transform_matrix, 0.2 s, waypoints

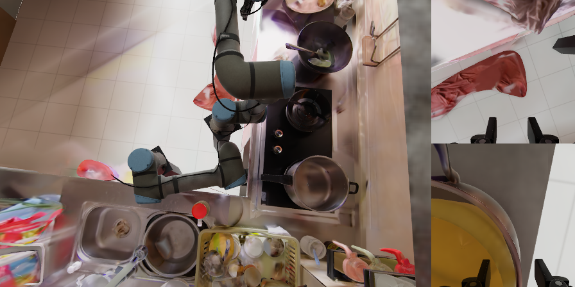R 337 273 83, 0 0 -100, -49 -87 0, 48. L -321 564 942, 0 0 -100, 51 -86 0, 35. Camera 305 -10 1849, -18 11 -98, 53 85 0
right matrix: 0.873 -0.488 0.001 0.337 -0.488 -0.873 0.003 0.273 -0.001 -0.003 -1.000 0.083; gripper: 0.048
left matrix: 0.861 0.508 0.004 -0.321 0.508 -0.861 0.003 0.564 0.005 0.000 -1.000 0.942; gripper: 0.035

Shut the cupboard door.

right matrix: 0.873 -0.488 0.001 0.336 -0.488 -0.873 0.003 0.272 -0.001 -0.003 -1.000 0.091; gripper: 0.049
